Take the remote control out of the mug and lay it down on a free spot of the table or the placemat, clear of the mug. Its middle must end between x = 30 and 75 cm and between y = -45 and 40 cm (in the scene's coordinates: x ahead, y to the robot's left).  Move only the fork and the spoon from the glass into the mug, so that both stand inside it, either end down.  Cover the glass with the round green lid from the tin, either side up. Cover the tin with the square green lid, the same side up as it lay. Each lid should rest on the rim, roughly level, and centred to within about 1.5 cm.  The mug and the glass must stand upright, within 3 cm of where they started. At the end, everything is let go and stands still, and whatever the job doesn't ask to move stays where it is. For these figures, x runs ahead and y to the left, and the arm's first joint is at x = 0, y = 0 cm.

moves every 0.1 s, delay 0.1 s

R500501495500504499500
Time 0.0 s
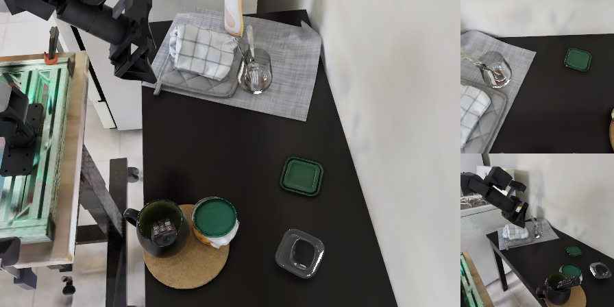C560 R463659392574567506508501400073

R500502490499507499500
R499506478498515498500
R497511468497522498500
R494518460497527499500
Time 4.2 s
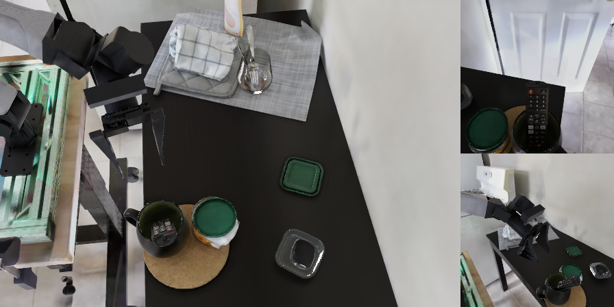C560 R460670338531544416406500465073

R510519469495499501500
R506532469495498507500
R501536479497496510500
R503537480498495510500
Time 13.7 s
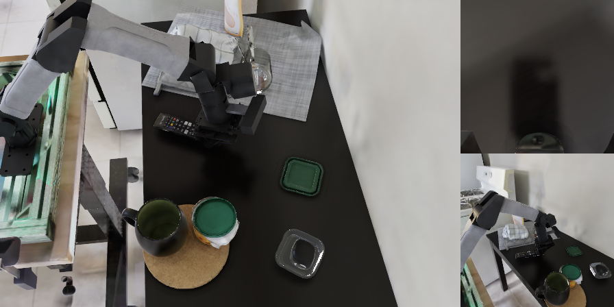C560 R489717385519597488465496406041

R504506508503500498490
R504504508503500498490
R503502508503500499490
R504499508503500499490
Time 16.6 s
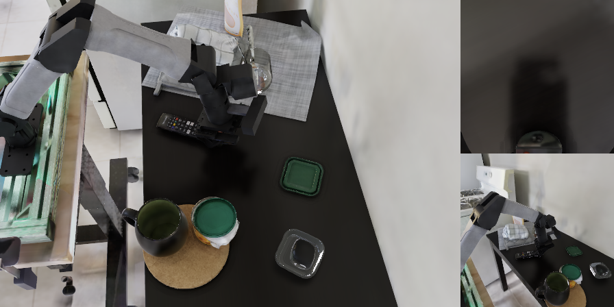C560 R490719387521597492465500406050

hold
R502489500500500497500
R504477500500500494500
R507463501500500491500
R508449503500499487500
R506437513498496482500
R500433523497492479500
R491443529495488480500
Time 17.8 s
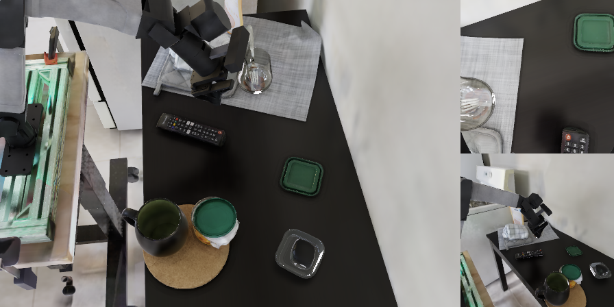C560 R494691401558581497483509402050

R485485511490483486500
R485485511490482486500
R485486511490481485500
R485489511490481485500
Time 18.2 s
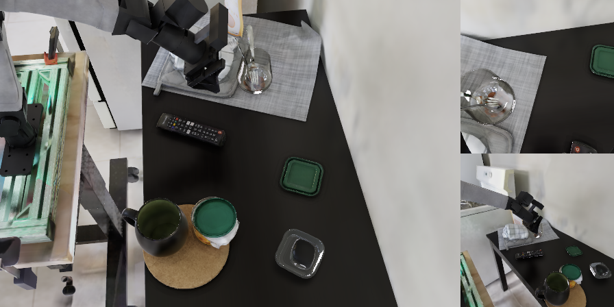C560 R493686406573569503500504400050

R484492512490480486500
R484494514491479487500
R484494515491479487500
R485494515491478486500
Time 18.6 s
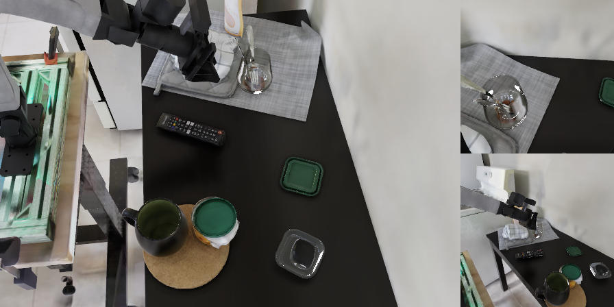C560 R492682410583554513518496402050

R485494516491479486500
R485498511492484491500
R485499511493485493500
R487498510494486492500
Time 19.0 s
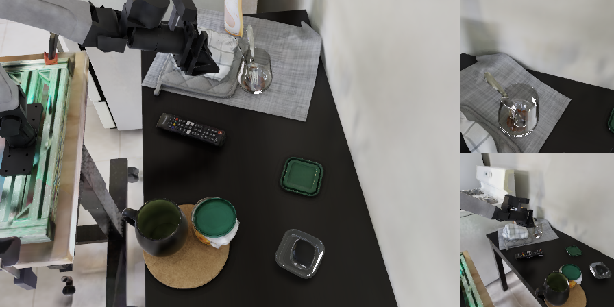C560 R491680414587543525533486407050

R488496510494487491500
R488498508495489494500
R487499508495490494500
R488498509495489493500
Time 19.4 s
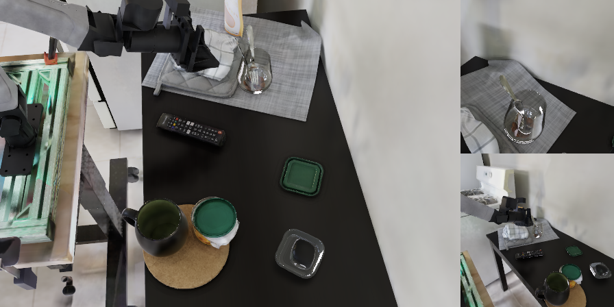C560 R491679416588536532541480411050

R488499507496491494500
R488500506496492496500
R488501504497493497500
R489500503497495498500
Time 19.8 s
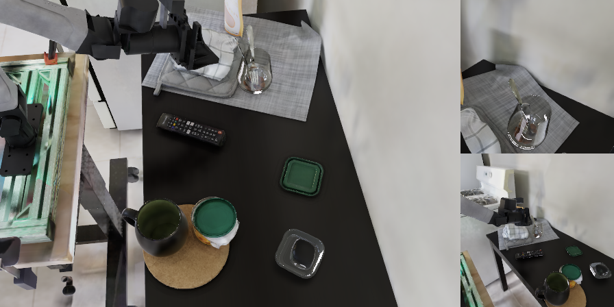C560 R490678418587532538546476414050

R490500502498496498500
R490500501498497499500
R490501500498498499500
R491501500
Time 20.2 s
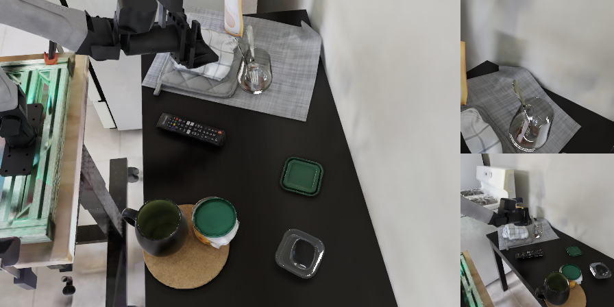C560 R489678419586531539548475416050

R493501500
R496501501
R498501501
hold
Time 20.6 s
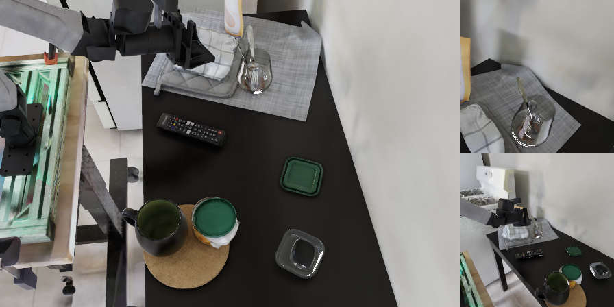C560 R487678419586531540548473417050

hold
hold
hold
R508502505500500500490
R517504511500500500490
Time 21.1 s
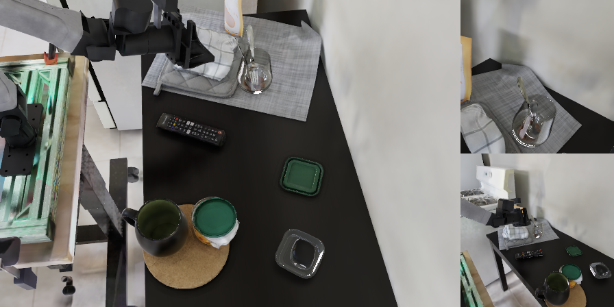C560 R487678419586531540549473417047

R527507517
R535509519500501501505
R529504513
R527501509
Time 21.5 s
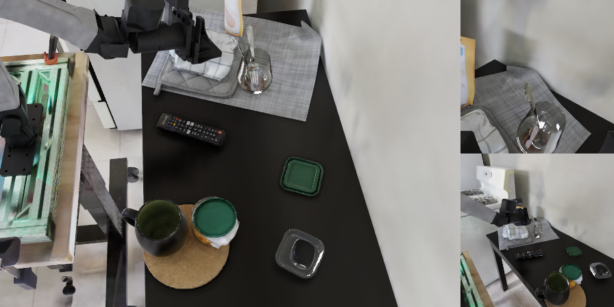C560 R492681425584532543552473419041

R528501508501503499500
R525501506501503500500
R522504505501503501500
R521504505501504501500
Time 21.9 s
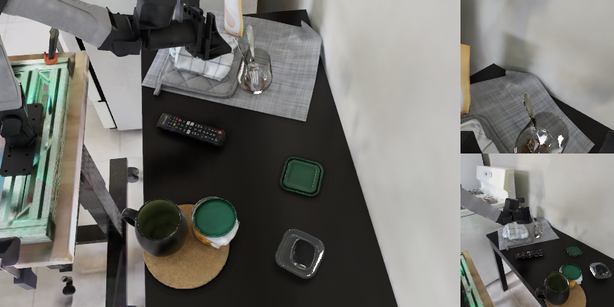C560 R498681428584531544552473419041

R519504504501504501500
R518506504501504501500
R518506503501504501500
R519505503501504501500
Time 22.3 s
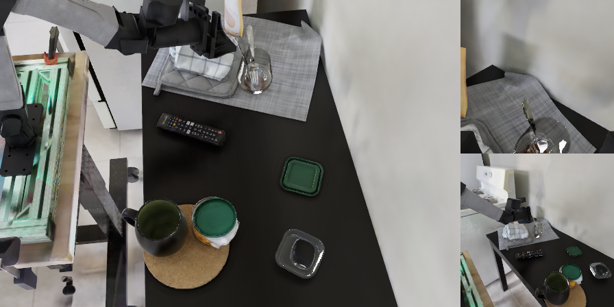C560 R500682429584531544552472419041

R517504502501504501500
R516503502501503500500
R517504502501503501500
R518505503501503501500
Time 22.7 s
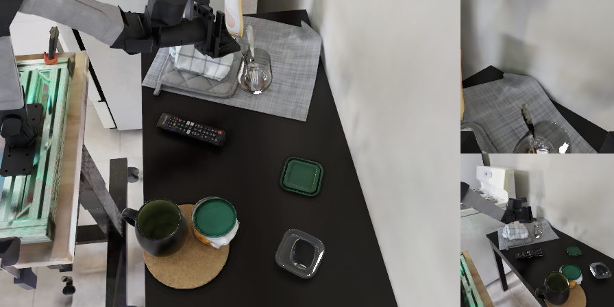C560 R503682430585531544552472419041

R516505502501503501500
R513505501501503501500
R511505501501503501500
R511504501501503501500
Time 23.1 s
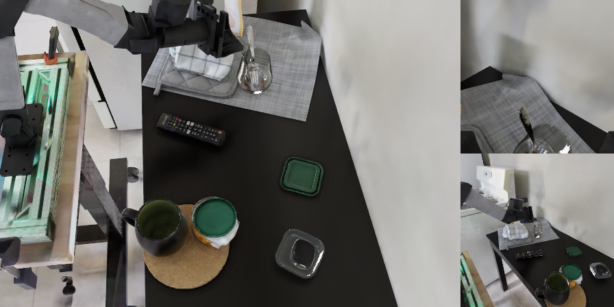C560 R504683431585531544552472419041

R511503500501503501500
R511503500501504501500
R508503499501503501500
R504503499
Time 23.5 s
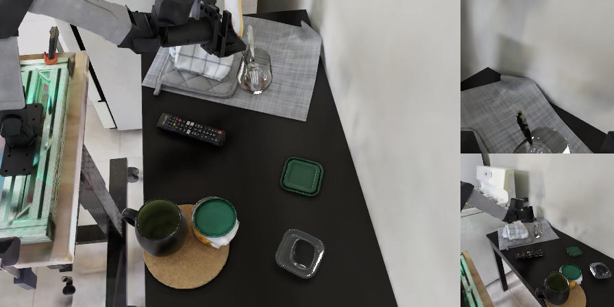C560 R506683431585531543551473418041

R502502499
hold
hold
hold
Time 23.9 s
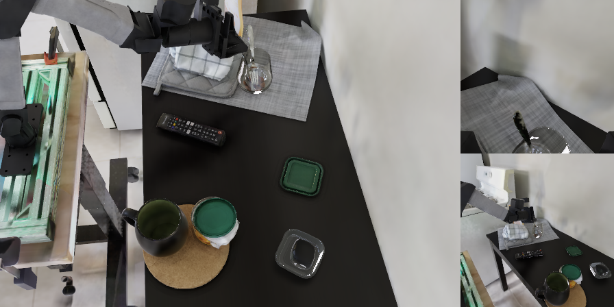C560 R507684431586531541550473417041

hold
hold
R500501500500500500460
R500501500500500500460
R500501500500500500476
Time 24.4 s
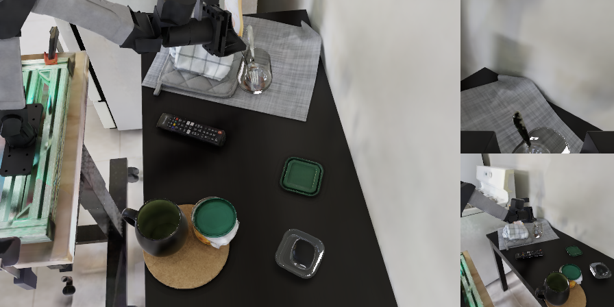C560 R507684431586531541550473417018

R500500500500500500490
R500500500500500500490
R500500500500500500490
R499491500501500498490
R499482499501500497490
R498473499502500495490
R498464500502500493490
R498453502502500493490
R499441505502500493490
R500431508503500493490
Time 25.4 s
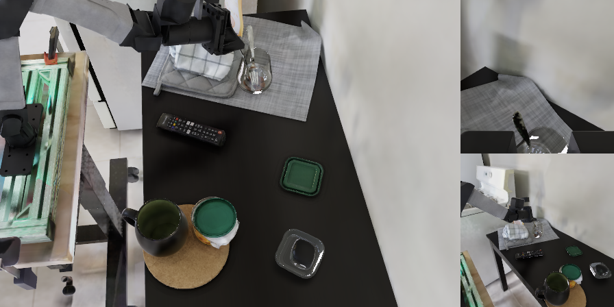C560 R507682431585532541550474417011

R500426509503500492490
R499426506503500493490
R498429503503500493490
R497428499503501494490
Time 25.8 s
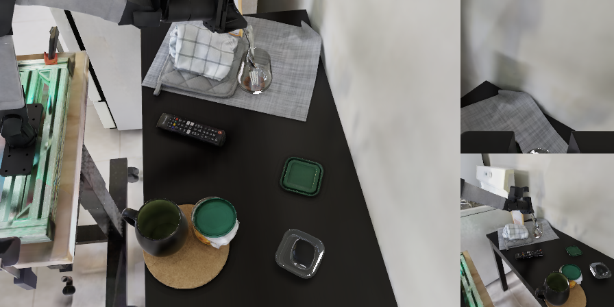C560 R508668434585532542550474417011

R494428497502501494490
R487434485503501494490
R480441474504501493490
R477452473504500494490
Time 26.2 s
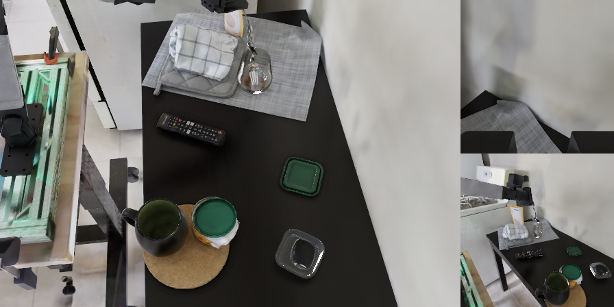C560 R507654433586532541549474417011

R478464464505501496490
R475479462505500499490
R472491461505499502490
R472497461505499503490
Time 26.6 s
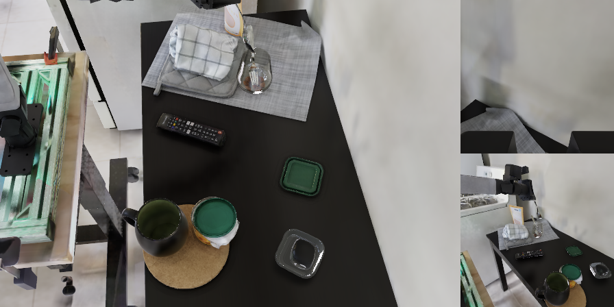C560 R503643421589526538544475414011

R472497462505498503490
R471496463505498503490
R475495476505497501490
R475495477505497501490
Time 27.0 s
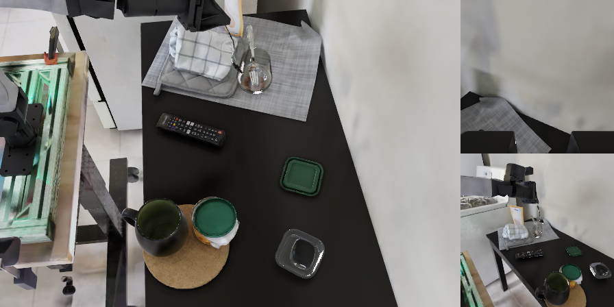C560 R498643406589528536542481411011

R474497474505497502490
R472498465505498502490
R476497475504498501490
R475498478504497501490
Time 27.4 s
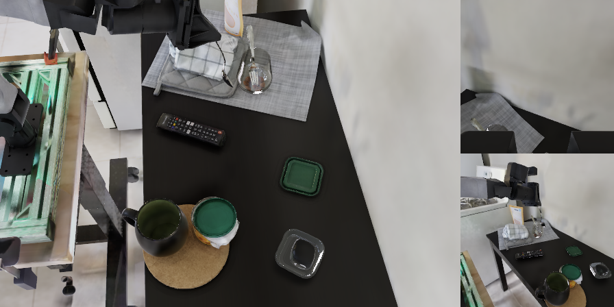C560 R494642395589529535540485410011

R474499476505496502490
R472501468505497502490
R477499477504497501490
R476499480504496501490
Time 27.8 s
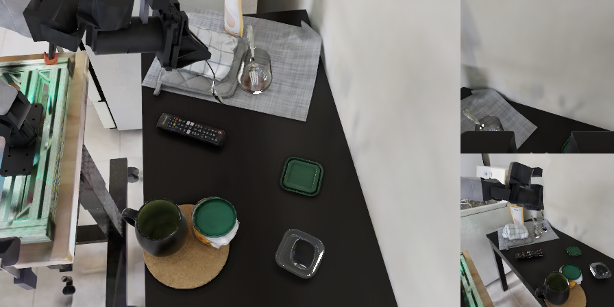C560 R489642383589530534538491408011

R475500478504496501490
R474498469504497500490
R478496479502497499490
R478495481501495498490
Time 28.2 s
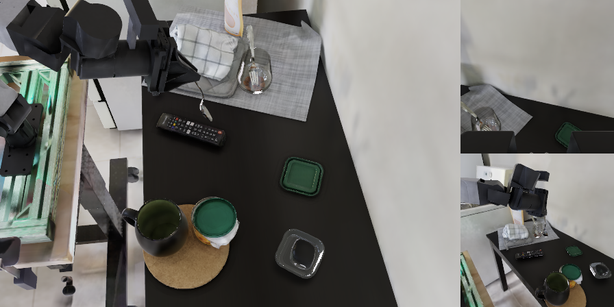C560 R485644372589531533536498407011

R478495478501495498490
R477494469502496498490
R483492478500496497490
R487491478500495496490
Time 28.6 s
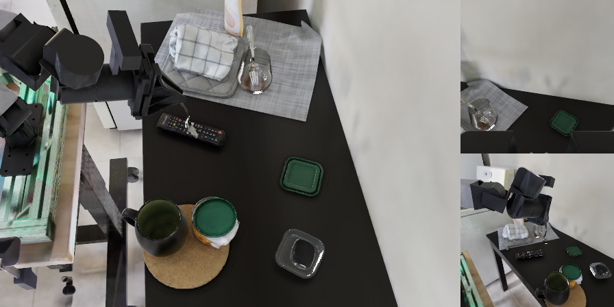C560 R479645361589533533534503406011

R487494475501495497490
R485497466501497498490
R488497475500497498490
R489495476499496497490
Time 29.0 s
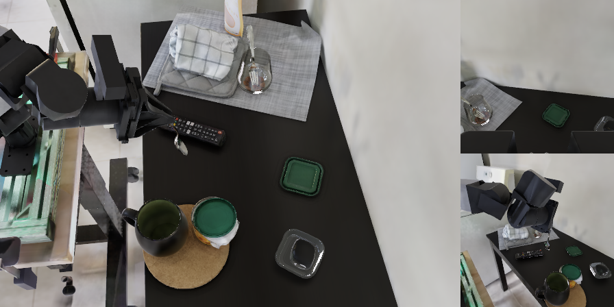C560 R475646351588533533532507406011

R488494473500496497490
R486495464500497497490
R489495473499497496490
R490495474498496495490
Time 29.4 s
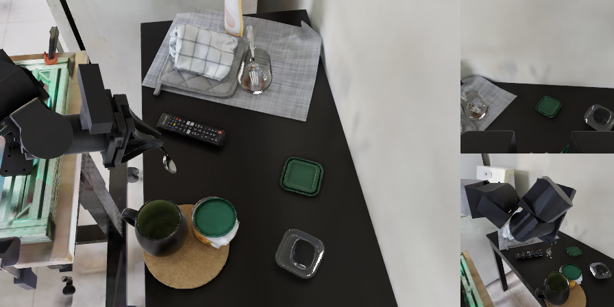C560 R471647340588535533530512405011

R489494474499496496490
R489494468499497496490
R492495473497497495490
R493495478497497495490
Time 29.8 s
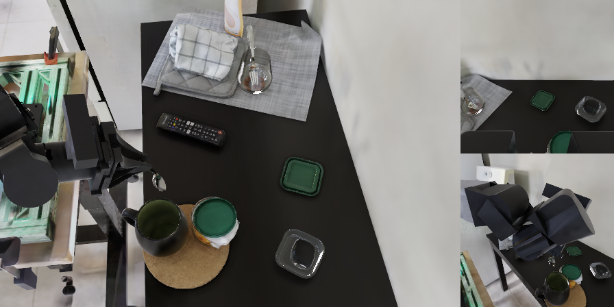C560 R467648330587535533529516406011

R494493483497496495490
R494493484497497495490
R495494485497497494490
R496494488498498495490
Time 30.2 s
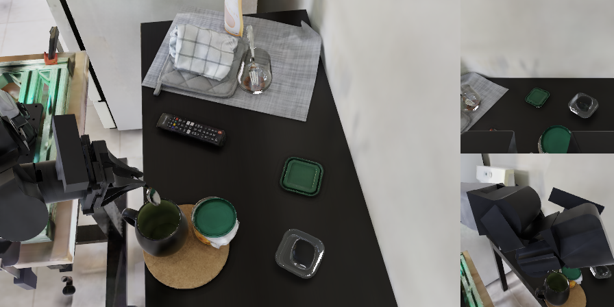C560 R465649323587535534530517406011

R497494491498498495490
R496494493498498496490
R496494493499498496490
R496494491499499496490
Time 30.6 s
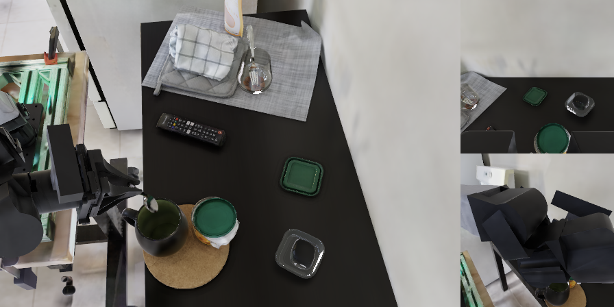C560 R464649320587535534530517406011

R497495491499499496490
R497495495499499496490
R498494498499498496490
R498494500499498496490
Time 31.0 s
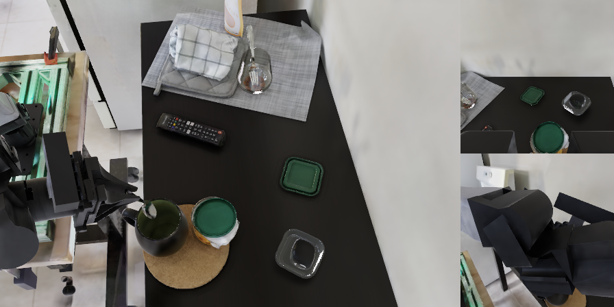C560 R464649318587535534530517406011

R498494500499498496490
R498494500499499497490
R498494500499499497490
R499495500499499497490
